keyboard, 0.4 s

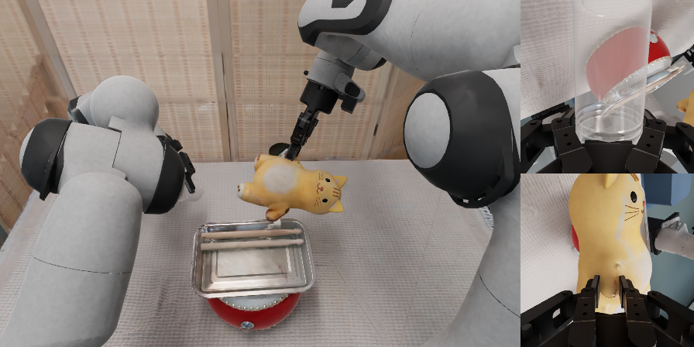R 69 517 605, -42 78 -47, -25 -60 -76, 21. L -207 653 599, 52 47 -72, 82 -51 27, 59. Camera 834, -1 69 72, 100 1 0

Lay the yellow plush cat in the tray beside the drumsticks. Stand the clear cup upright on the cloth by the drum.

R> a37 f9 s40 k1 q6 j1 x21 L> d38 f4 w20 k12 q11
